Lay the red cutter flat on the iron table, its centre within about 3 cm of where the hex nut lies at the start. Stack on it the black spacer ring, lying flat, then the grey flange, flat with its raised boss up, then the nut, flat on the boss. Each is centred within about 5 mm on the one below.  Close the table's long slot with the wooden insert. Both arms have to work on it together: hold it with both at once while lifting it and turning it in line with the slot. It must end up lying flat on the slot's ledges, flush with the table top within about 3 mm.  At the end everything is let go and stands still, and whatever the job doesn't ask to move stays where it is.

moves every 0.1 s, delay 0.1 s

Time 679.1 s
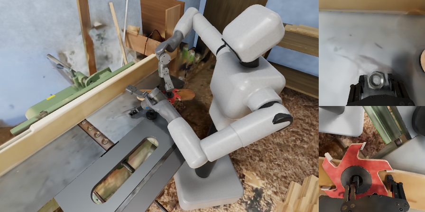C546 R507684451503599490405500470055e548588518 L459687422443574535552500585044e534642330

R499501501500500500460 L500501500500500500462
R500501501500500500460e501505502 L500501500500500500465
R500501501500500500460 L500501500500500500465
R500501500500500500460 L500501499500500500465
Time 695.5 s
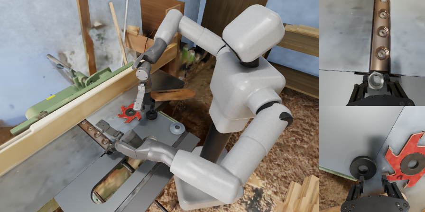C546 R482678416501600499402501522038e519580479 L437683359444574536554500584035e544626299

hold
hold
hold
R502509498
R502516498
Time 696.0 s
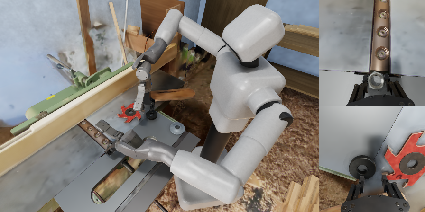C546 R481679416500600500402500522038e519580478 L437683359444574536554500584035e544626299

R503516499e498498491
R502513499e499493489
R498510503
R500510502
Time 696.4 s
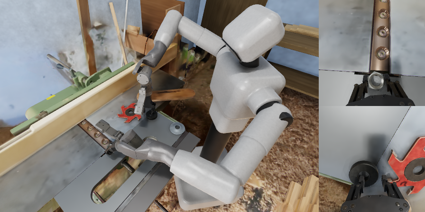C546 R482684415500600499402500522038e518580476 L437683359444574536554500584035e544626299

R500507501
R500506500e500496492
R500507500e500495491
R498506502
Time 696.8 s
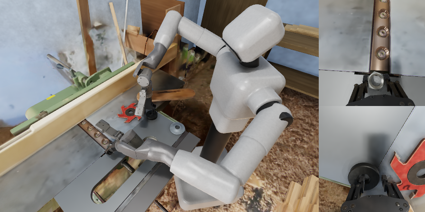C546 R483687415501600499402501522038e518580475 L437683359444574536554500584035e544626299

R498507502
R499506501
R499504501501500500463
R499502501501500500463
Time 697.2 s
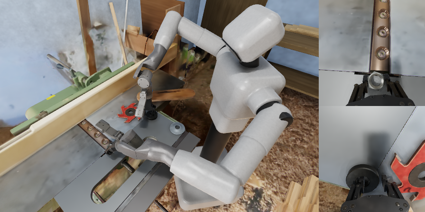C546 R483689415500600500402500521031e517580474 L437683359444574536554500584035e544626299

R499501501500500500476
R500501501500500500478
R500501501500500500478
R500501501500500500478
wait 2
R499491501
R499481502
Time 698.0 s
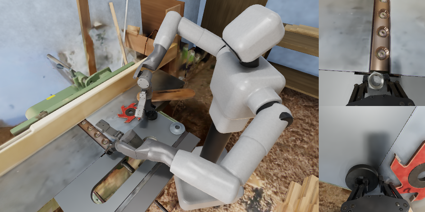C546 R483689416501600500402501521023e518580474 L437683359444574536554500584035e544626299

R486477507
R475480513
R475486513
R479490510
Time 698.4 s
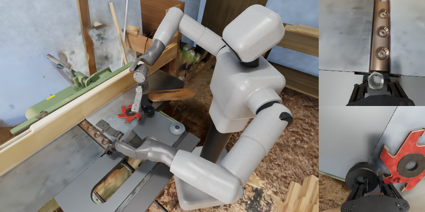C546 R476682421501600500402501521023e519577474 L437683359444574536554500584035e544626299

R482493509
R482494509e498507506
R486495506e497509507
R490496502
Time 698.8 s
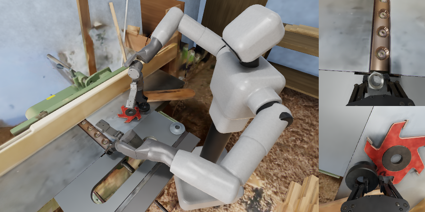C546 R471681425500600501402500521023e519577475 L437683359444574536554500584035e544626299

R493496500
R493496501
R493496502
R493496502e498507505
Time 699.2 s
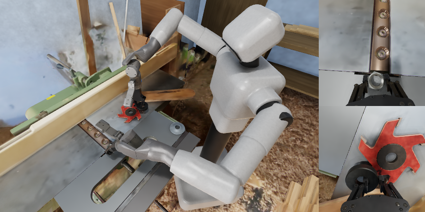C546 R468681426501600500402501521023e519579476 L437683359444574536554500584035e544626299

R493496501e498509506
R494496499
R495496499
R496496498
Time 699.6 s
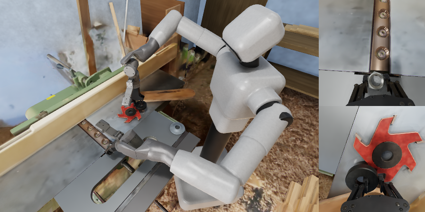C546 R466680428501600501402501521023e518581477 L437683359444574536554500584035e544626299

R498497498
R498497498
R499497498
R499497498
R499497498
R499497498
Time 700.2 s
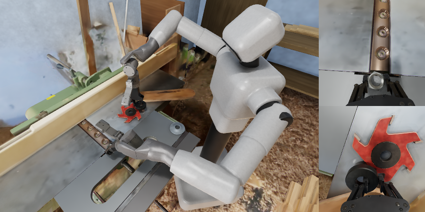C546 R466680428501600500402501521023e518581477 L437683359444574536554500584035e544626299

R499498499
hold
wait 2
R490501496
R481502492
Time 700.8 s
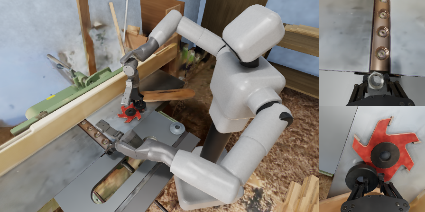C546 R465679427500600500402500521023e518581476 L437683359444574536554500584035e544626299

R476504491
R477505492
R479505493e491518484
R486504496e494516491
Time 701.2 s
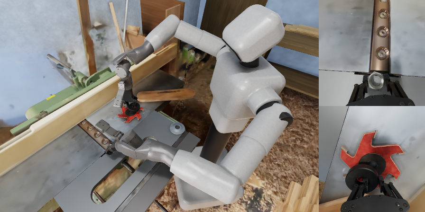C546 R455680423500600500402500521023e515584468 L437683359444574536554500584035e544626299

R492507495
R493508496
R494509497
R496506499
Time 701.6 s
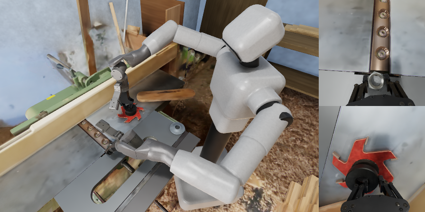C546 R451682421500600500402500521023e513589465 L437683359444574536554500584035e544626299

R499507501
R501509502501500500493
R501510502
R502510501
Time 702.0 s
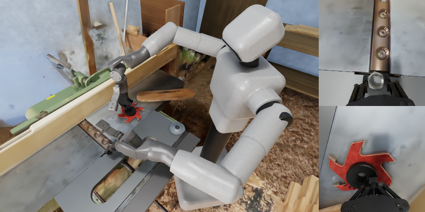C546 R450683421500600500402500522000e512590464 L437683359444574536554500584035e544626299

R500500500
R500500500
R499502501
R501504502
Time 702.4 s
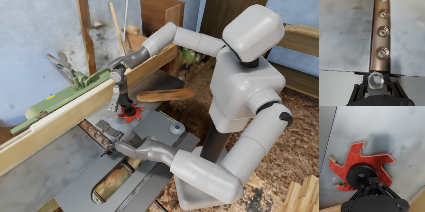C546 R450683421500600500402500521000e512590463 L437683359444574536554500584035e544626299

R501503502
R501503502
R502492502
R502480501
R514480496500500501540
R527489491500500501540
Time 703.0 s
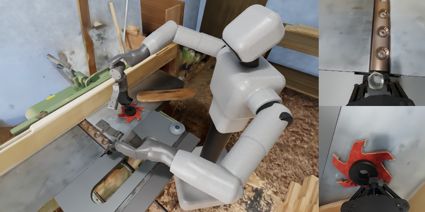C546 R452678421499600500402499522009e514587465 L437683359444574536554500584035e544626299

R532493487500499499536
R532497487500499499516
R533501486500500500505
R536503486
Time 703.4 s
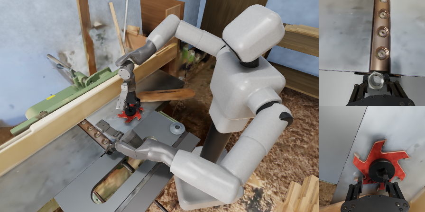C546 R463676416499600501402499522044e515583469 L437683359444574536554500584035e544626299

R524502490
R524503491
R530504489e503494503
R537504485e503494501
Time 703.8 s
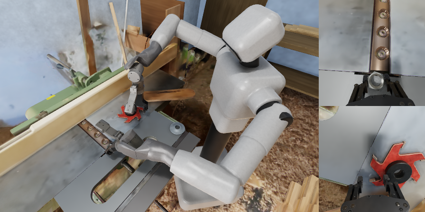C546 R474677411499600500403499522045e516583473 L437683359444574536554500584035e544626299

R522502494
R524502492
R530503489e503491496
R535503487
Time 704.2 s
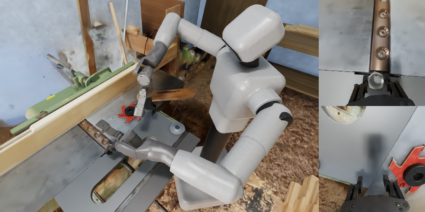C546 R485678406499600500403499523045e517582473 L437683359444574536554500584035e544626299

R521502493
R523503492
R530503489e506481486
R536503487e510473479
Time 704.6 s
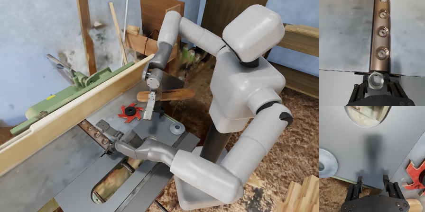C546 R496679401500600500403500523045e518578470 L437683359444574536554500584035e544626299

R520501495
R517502496
R520503494e510480482
R521503494e512478479
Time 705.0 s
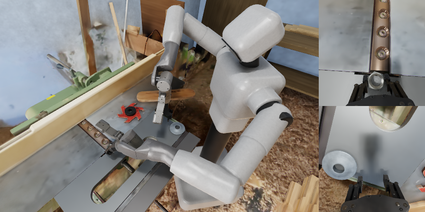C546 R507679396500600499402500522045e521570463 L437683359444574536554500584035e544626299

R515501498
R512502499
R509502499
R508502499
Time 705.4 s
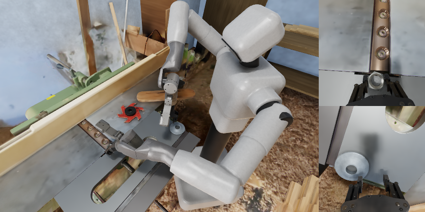C546 R512679395499600500402499522045e524565458 L437683359444574536554500584035e544626299

R507502499
R507502499
R507501499
R507501499
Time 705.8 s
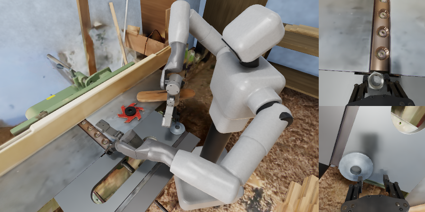C546 R515680394499600500402499522045e524564456 L437683359444574536554500584035e544626299

R507501498
R505501499
R503501500
R502501501
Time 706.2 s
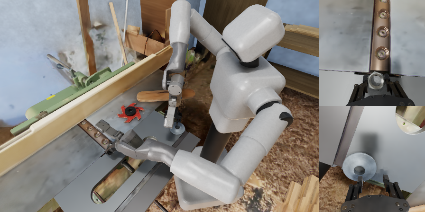C546 R516680393499600500402499522045e525564455 L437683359444574536554500584035e544626299

R502501501
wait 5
R501509498500500499500
R502515497
R501514499
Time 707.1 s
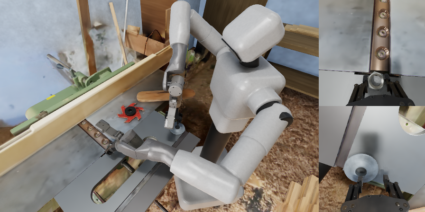C546 R517682393500600500402500521045e524565455 L437683359444574536554500584035e544626299

R500511499
R500510499500500499500
R500509500e492512503
R499506500e493510505
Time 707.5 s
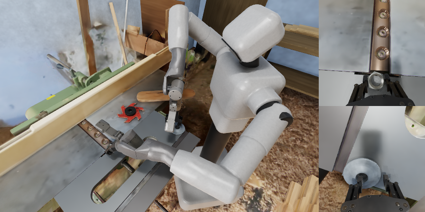C546 R518686392501600500402500521045e522568453 L437683359444574536554500584035e544626299

R499505499
R499506499
R499506499
R498507500
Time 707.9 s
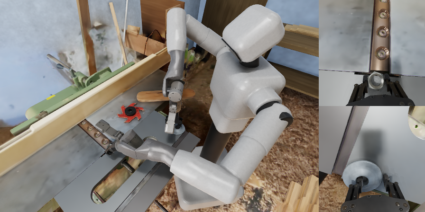C546 R518689392501600500402501521045e520571453 L437683359444574536554500584035e544626299

R497505500e495508504
R498503501500500501460e495508505
R499503501500500500460
R500500500500500500468
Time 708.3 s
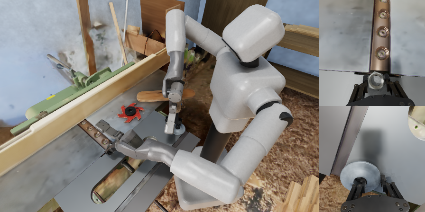C546 R518689392501600500402501521032e520572454 L437683359444574536554500584035e544626299

R500500500500500500469
R500500500500500500469
hold
R499489501500500500514
R498477502500500500514
R485478507499500500467
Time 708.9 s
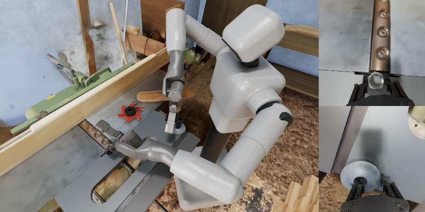C546 R517685393501600501402501521042e520571456 L437683359444574536554500584035e544626299

R473486514499500500460
R469490517500502500471e503497517
R470493517500502500490e504495512
R466495519
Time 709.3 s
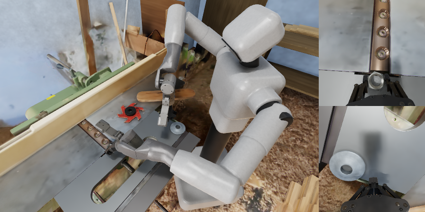C546 R508681398501600500402501520000e521570462 L437683359444574536554500584035e544626299

R467496520
R479498513
R479498513e504495503
R473497517e504495503
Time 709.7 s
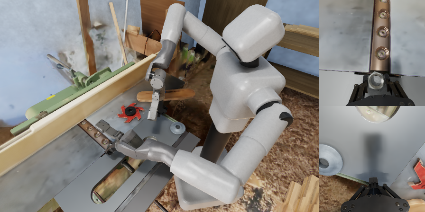C546 R498680404501600500402501521000e521570467 L437683359444574536554500584035e544626299

R465495521
R477497514
R478498514
R473497517
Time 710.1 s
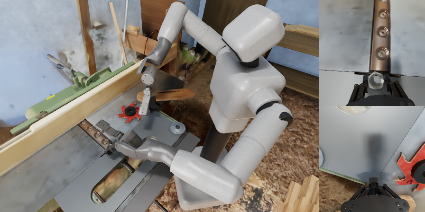C546 R487678411501600501402501521000e522570468 L437683359444574536554500584035e544626299

R467497521
R477498514e496510511
R480499513e495512512
R482499510
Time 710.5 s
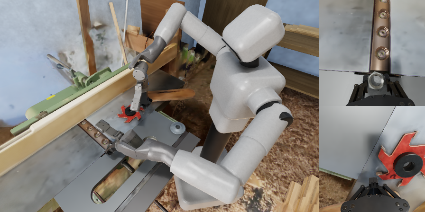C546 R477677417500600501402500521000e521571470 L437683359444574536554500584035e544626299

R480498511
R483498511
R487499509e497510509
R491500507e496512512
